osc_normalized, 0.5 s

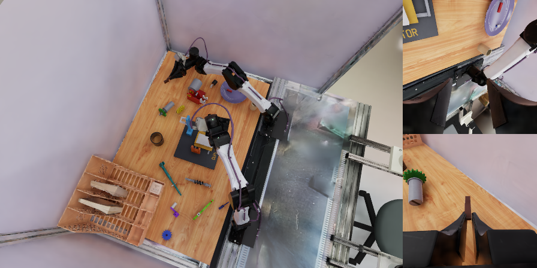R 647 -361 65, 60 80 0, 80 -60 0, 9. L 239 -120 212, 10 -60 -79, 9 -79 61, 54. Camera 214 303 1349, 10 -28 -95, -94 -34 0

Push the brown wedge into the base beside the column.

[0.000, 0.000, 0.000, 0.000, 0.000, 0.000, 1.00, 0.017, 0.301, -0.147, 0.123, 0.520, 0.193, -0.29]
